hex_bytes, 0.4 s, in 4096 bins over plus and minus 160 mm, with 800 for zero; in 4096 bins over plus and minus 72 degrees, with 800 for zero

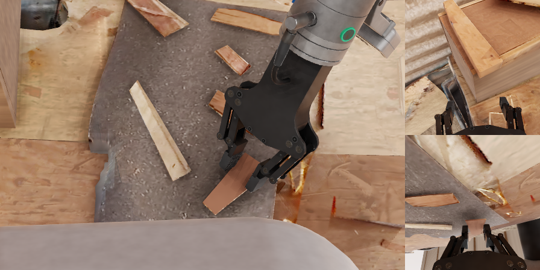R 41 811 446, -38 85 -38, 73 2 -69, 24. L -453 657 468, 29 58 76, 94 -1 -35, 72. Camera 842, 0 86 51, 100 0 0

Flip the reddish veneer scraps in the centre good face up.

77E7E87E98497BD800B62800800800800800800000
